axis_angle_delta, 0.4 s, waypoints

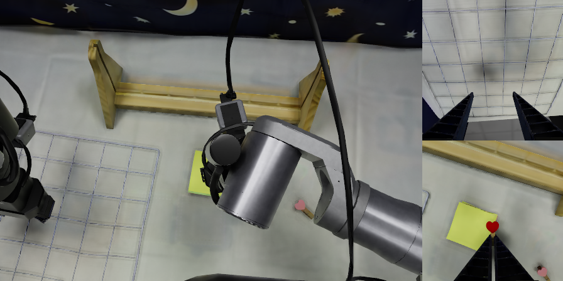R 374 -14 45, 33 11 -94, 30 -95 0, 6. L 263 320 89, -8 1 -100, -11 -99 0, 65. Camera 137 14 876, 33 2 -94, 7 -100 0

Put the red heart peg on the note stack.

right position: 0.5 5.8 0.0; rotation: -0.16 0.09 0.98 2.5; gripper: 0.2
left position: 0.0 0.0 0.0; rotation: 0.52 0.75 0.40 0.1; gripper: 6.6
